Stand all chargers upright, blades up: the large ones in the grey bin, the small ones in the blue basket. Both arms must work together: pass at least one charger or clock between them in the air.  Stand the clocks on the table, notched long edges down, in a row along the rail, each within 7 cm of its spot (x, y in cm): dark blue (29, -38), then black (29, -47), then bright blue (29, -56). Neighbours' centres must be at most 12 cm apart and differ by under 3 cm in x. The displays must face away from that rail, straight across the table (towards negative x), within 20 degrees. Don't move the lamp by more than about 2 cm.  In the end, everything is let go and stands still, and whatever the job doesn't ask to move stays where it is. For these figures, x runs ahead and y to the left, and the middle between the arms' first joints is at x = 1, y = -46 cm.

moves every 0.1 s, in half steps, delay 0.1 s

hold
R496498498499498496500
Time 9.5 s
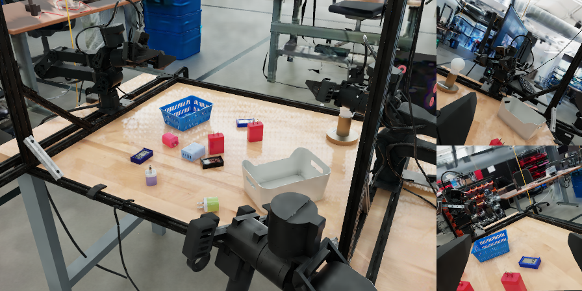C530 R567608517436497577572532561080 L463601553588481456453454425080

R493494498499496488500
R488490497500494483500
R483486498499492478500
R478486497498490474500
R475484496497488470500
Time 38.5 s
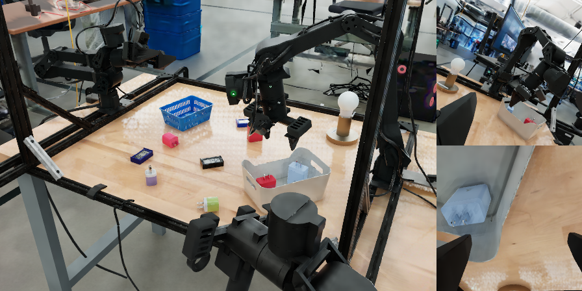C530 R539637489521597515435502576079 L463601553588481456453454425080

R444500646487536520500
R461502651488534521500
R480506647493530520500
R494506632496524518500
R502504603497518512500
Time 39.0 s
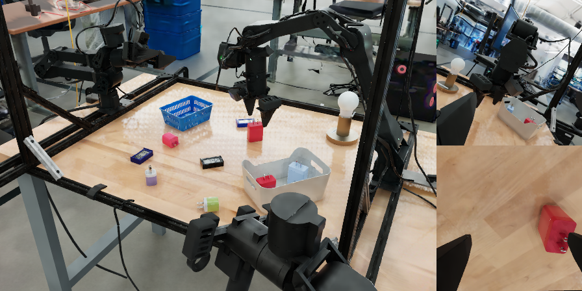C530 R529639525506600501460501591079 L463601553588481456453454425080

R505504564498512507500
R501502524
R501500504
hold
hold
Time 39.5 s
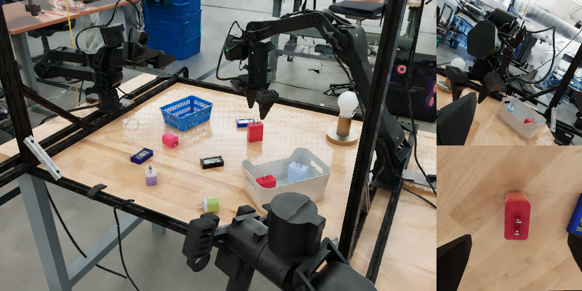C530 R530640536502600500466501594079 L463601553588481456453454425080

hold
R497512500500504500474
R498524497500508500474
R499530498500508500483
R500532500
R498530501
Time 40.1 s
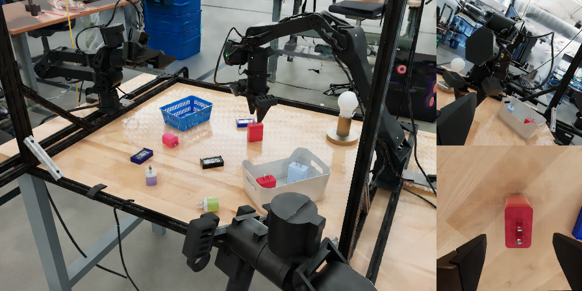C530 R529644535502600500470501595054 L463601553588481456453454425080

R500530500
R501532502
R501530502
R500518500
R500510500
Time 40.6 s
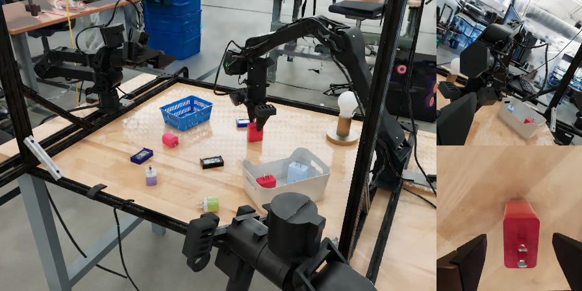C530 R529651535502600500470501595053 L463601553588481456453454425080

R500510500
R501508502500502500460
R501504502500502500460
R500500500500500500472
R500500500500500500487
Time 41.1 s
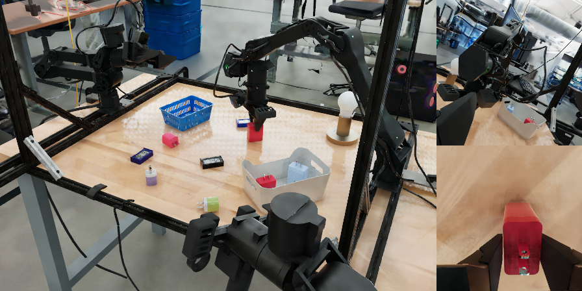C530 R529652535502600500471501596027 L463601553588481456453454425080

R500500500500500500487
R500500500500500500487
R502456499
R502412499
R502430499
R500474500
hold
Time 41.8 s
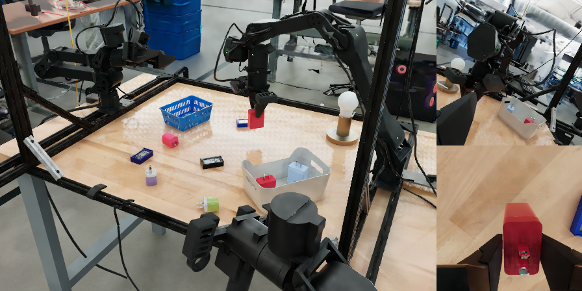C530 R529641535502600500471501596027 L463601553588481456453454425080

hold
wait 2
R496498488
R487488452
R481478404500496500490
R481468364498494501490
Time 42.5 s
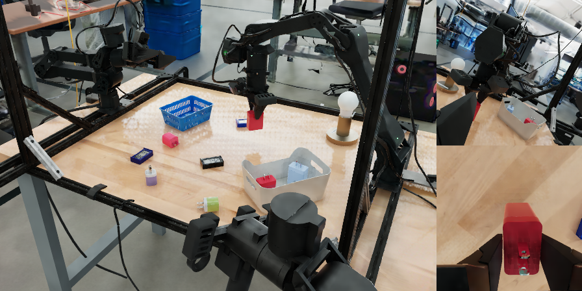C530 R528640529502600500470501595027 L463601553588481456453454425080

R493466336498494501490
R510468323498496501490
R532474322500494500490
R551480335499494498490
R562486359500494500490
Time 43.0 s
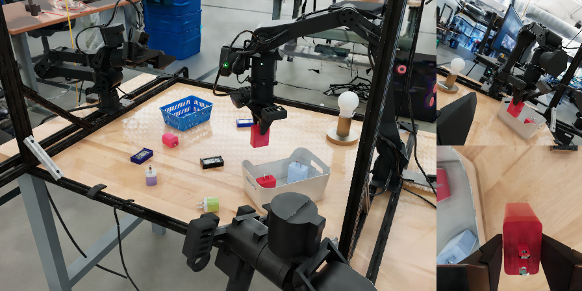C530 R529631488502600500465500594027 L463601553588481456453454425080

R565492387
R555498419498498501490
R534500455
R515500484
R505500496
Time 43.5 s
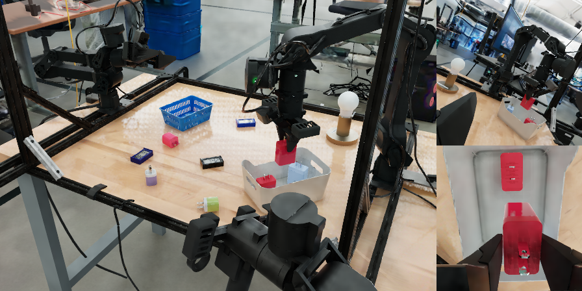C530 R541629467501600500463500593027 L463601553588481456453454425080

hold
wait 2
R500512500500498500490
R499522498498496501490
R499526498
R500526500500496500490
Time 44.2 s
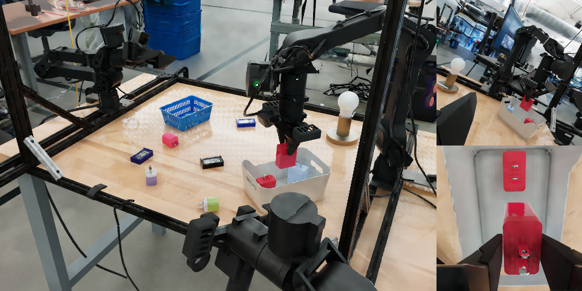C530 R542632466500600500462500592027 L463601553588481456453454425080

R500528500
R498528501
R497528500
R498528501
R500528500
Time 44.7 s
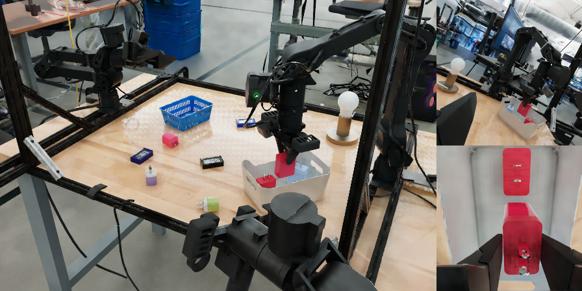C530 R542639466500600500460500592027 L463601553588481456453454425080

R500528500
R500528500
R500528500
R498528501
R498528501
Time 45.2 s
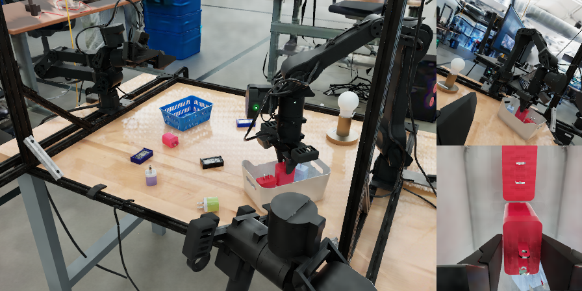C530 R542646466500600500460500592027 L463601553588481456453454425080

R500528500
R500528500
R500520500
R500512500
R500506500
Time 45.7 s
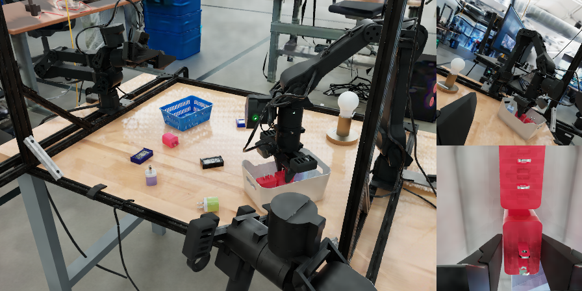C530 R542651466500600500460500592027 L463601553588481456453454425080

hold
R500500500500500500514
R500500500500500500514
R500500500500500500511
hold
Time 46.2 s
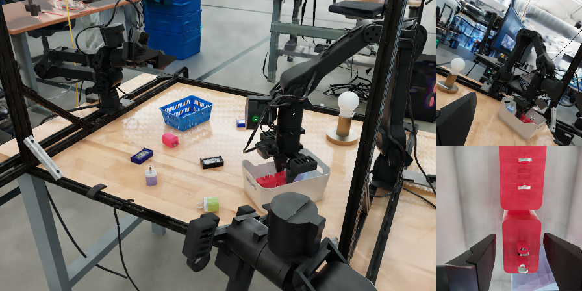C530 R542652466500600500460500592039 L463601553588481456453454425080

hold
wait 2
R500460500
R503418500
R489398498500502510540
R476402498499504518540
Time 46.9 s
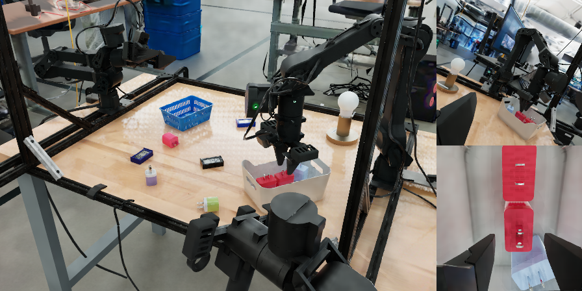C530 R541642466500600500460500592046 L463601553588481456453454425080

R465404496499504526528
R462404496499504528509
R478444497499504518500
R492480499500502507500
hold
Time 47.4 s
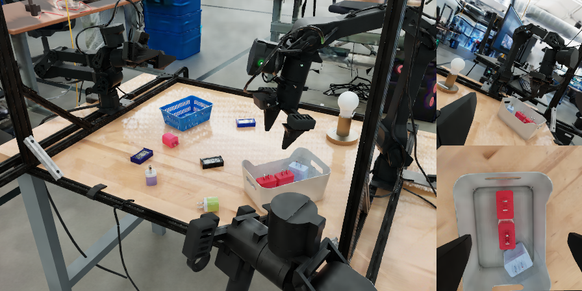C530 R534623465482598499464494593079 L463601553588481456453454425080

hold
hold
hold
R488504497498502501500
R457518489497508502500
R420536477495514504500
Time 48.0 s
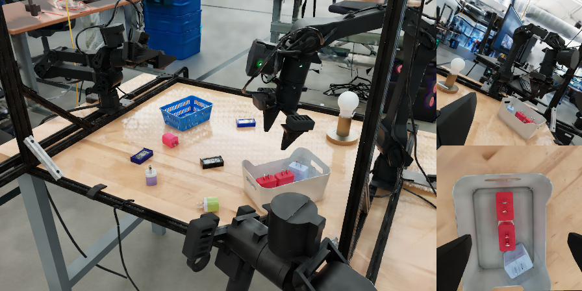C530 R532624465482598499465494593079 L463601553588481456453454425080

R392556466494518505500
R381574457494522505500
R383586453491524504500
R397588452491522504500
R422576459492516503500
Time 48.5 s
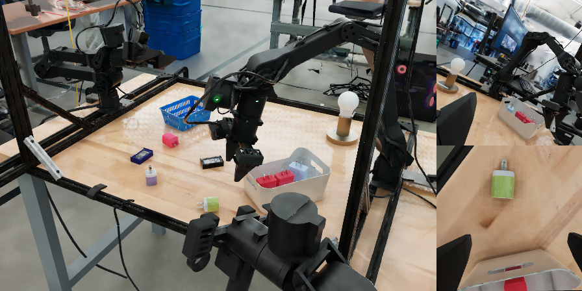C530 R504643454478597498483499599079 L463601553588481456453454425080

R454550475497510502500
R482520489
R496504498
hold
hold
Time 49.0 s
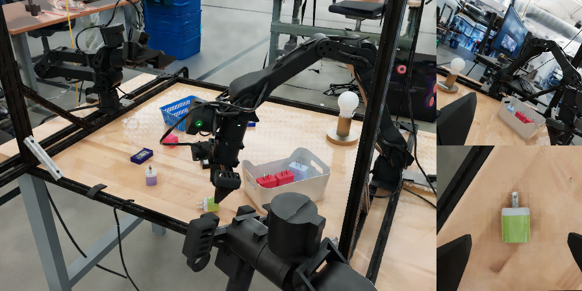C530 R498650451477597497488500599079 L463601553588481456453454425080

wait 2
R499510498500500500476
R495522496500498500476
R496530495500498500485
R498530497
R496530498
